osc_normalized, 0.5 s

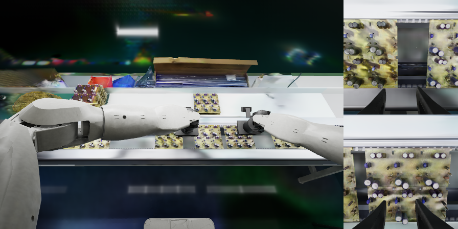R 559 -309 73, 26 0 -97, -1 -100 0, 36. L 536 -15 102, 22 0 -98, 0 -100 0, 36. Base. Head 0 58. Camera 161 58 861, 54 -1 -84, 0 -100 0

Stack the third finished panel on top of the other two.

[-0.065, -0.071, -0.104, -0.008, 0.008, -0.008, 0.17, 0.000, 0.000, 0.000, 0.000, 0.000, 0.000, 0.18, 0.000, 0.000, 0.000, 0.000, 0.000]
